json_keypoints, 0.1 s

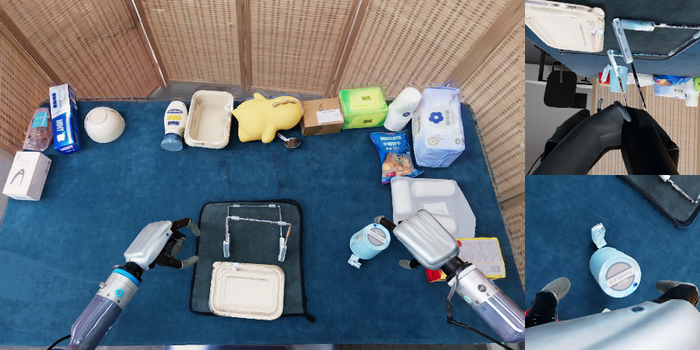R 372 -326 156, 10 25 -96, 82 52 22, 93, tips 2 71 140, -1 152 145, -20 74 102, -28 69 77, -43 71 65. L 355 119 144, 1 -91 -41, 100 4 -7, 46, tips 3 89 125, 19 132 143, 28 80 100, 37 74 77, 49 74 66. Camera 236 -29 864, 38 0 -93, 1 -100 1
{"right": {"points": [359.7, -356.3, 271.7, 325.0, -355.9, 143.6, 418.5, -296.9, 168.6], "thumb": [1.9, 71.1, 139.5], "index": [-1.3, 152.2, 144.8], "middle": [-20.3, 74.1, 102.2], "ring": [-28.3, 69.3, 77.5], "little": [-42.9, 71.2, 65.1]}, "left": {"points": [354.7, 227.8, 193.6, 388.2, 119.9, 141.4, 322.4, 117.3, 146.2], "thumb": [3.2, 88.8, 125.0], "index": [19.0, 132.0, 143.3], "middle": [28.2, 80.3, 100.2], "ring": [37.2, 74.2, 77.0], "little": [48.5, 74.3, 65.6]}}

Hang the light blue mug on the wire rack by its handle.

{"right": {"points": [368.1, -347.2, 268.2, 332.0, -356.6, 141.2, 419.9, -290.4, 160.5]}, "left": {"points": [355.6, 235.6, 216.6, 388.4, 126.3, 165.0, 316.6, 128.3, 165.0], "thumb": [3.1, 89.1, 124.8], "index": [19.0, 131.7, 143.3]}}
